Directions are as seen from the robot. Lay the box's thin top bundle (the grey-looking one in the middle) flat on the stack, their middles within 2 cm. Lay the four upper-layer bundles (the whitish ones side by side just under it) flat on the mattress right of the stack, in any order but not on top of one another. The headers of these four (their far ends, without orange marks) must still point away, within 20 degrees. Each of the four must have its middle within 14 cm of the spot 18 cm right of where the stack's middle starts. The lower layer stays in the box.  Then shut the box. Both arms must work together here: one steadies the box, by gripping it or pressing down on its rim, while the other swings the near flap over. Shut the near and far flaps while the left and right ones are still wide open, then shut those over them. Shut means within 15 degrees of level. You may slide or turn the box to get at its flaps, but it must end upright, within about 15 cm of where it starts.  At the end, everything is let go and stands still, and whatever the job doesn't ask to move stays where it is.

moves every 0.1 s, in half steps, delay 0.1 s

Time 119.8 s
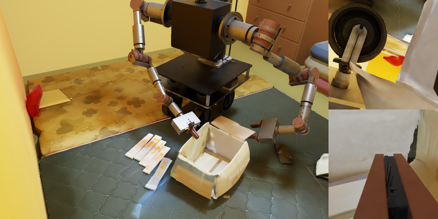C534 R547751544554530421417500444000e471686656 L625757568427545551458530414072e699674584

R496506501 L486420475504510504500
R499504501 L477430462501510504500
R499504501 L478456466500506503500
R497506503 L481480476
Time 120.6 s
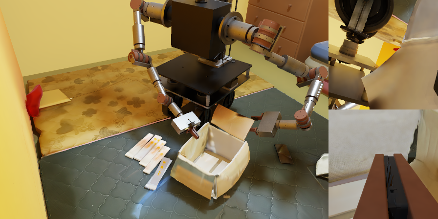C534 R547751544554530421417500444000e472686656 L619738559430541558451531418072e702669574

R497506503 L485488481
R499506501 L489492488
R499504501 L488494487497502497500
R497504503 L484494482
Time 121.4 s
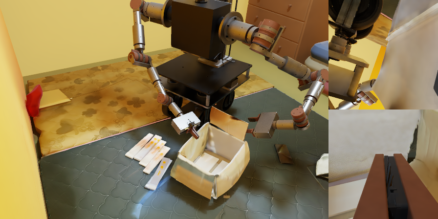C534 R547751544554530421417500444000e471686656 L613735551432545558451530418072e701669567

R497506503 L481494479497502497500
R499506501 L481494479496502496500
R497504500 L488496487
R497504503 L488504489497502497500
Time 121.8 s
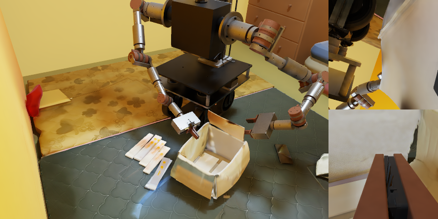C534 R547751544554530421417500444000e472686656 L609734547434548557451529418072e700669562

R497506503 L484510485496504496500
R499506501 L481508482495504494500
R499504501 L480508481495502494500
R496504501 L481510482495504494500
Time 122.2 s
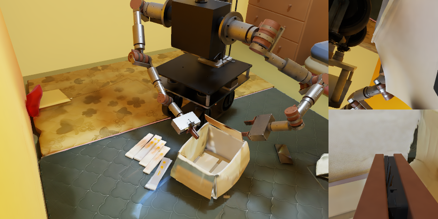C534 R547751544554530421417500444000e472686656 L606736544437553557450529418072e698670557

R497506503 L480510483493504493500
R499506501 L482506486495502494500
R499504501 L488514489495502497500
R499504501 L491522490495504497500
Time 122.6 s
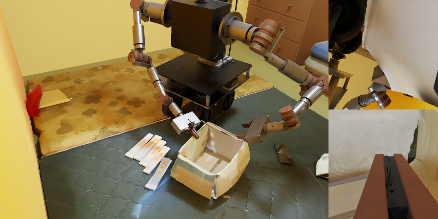C534 R547751544554530421417500444000e472686656 L602738541440558556450528418072e696670551

R496506501 L491524490495504494500
R497506503 L489524488495502494500
R499504501 L491524490495502494500
R499504501 L491524490495502494500
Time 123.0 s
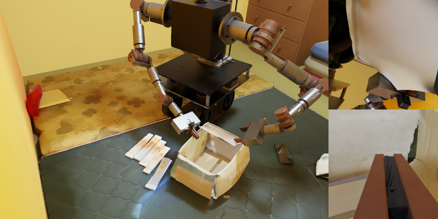C534 R547751544554530421417500444000e471686656 L600743538444563554449526418072e694672547

R499504501 L491524490495504494500
R497504503 L493516495
R497506503 L496506498
R497506500
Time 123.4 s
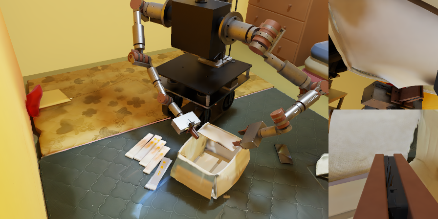C534 R547751544554530421417500444000e471686656 L598746537447566554448525418072e692672545

R499506501 L500464500
R497504503 L501430501
R496504501 L503432470
R497506500 L505446442
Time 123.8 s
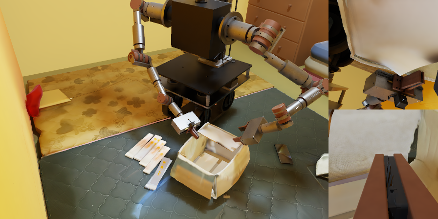C534 R547751544554530421417500444000e471686656 L598738536447565554448526418072e694670543

R499504501 L502450431
R499504501 L502448431
R497506503 L501470459
R497506503 L499492487
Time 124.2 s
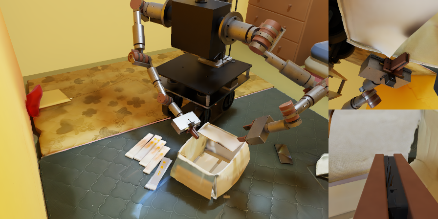C534 R547751544554530421417500444000e471686656 L599728523447566554448525418072e692665536

R496506501
R497504500
R499504501
R497506503
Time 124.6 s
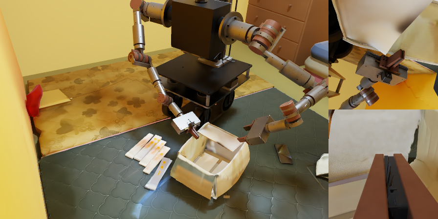C534 R547751544554530421417500444000e471686656 L599727522447566553448524418072e691665535

R499504501
R497504500
R496506501 L499504493499498501500e497504500
R497506503 L493514471493498504500e490514498
R499504501 L488528441487498506500e478526490
R499504501 L480540415484496509500e465538485
R499504501 L477552400480496510500e453546480
R496506501 L472558388475498511500e443550476
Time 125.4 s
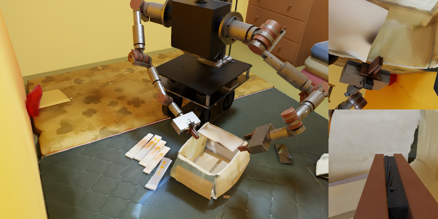C534 R547751544554530421417500444000e472686656 L597734508443568545449514415072e686671533

R496506501 L467564385475500511500e429552469
R499504501 L461568385474502510500e418550463
R499504501 L453566391474506507500e409544458
R496506501 L447564402476510506500e400536455
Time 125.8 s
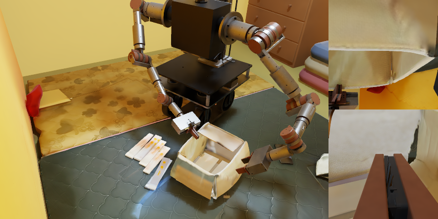C534 R547751544554530421417500444000e472686656 L590751481438572531447491416072e669682525

R497506503 L439558415477514504500e395528452
R499504501 L436552429479516503500e392516452
R499504501 L434542441480518502500e393504453
R496506501 L436530453484522501500e398494455
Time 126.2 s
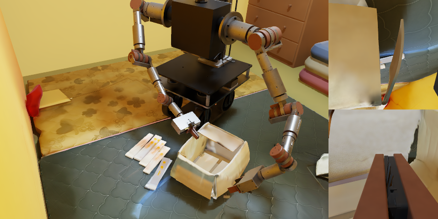C534 R547751544554530421417500444000e471686656 L580762467440575526439478424072e650686517

R496506501 L438520461486522499500e405484457
R499504501 L445510469486520499500e420482465
R499504501 L457504479489518499500e436482474
R496506501 L467500484492514500500e453484480
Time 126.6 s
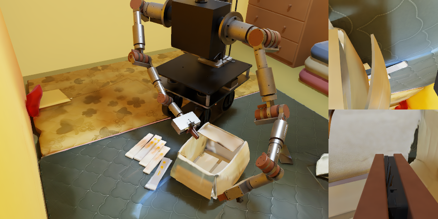C534 R547751544554530421417500444000e472686656 L569766459445579527428471437072e632684509

R496504501 L479498492494508500500e471488489
R499504501 L492498497e490496495
R499506501
R499506501
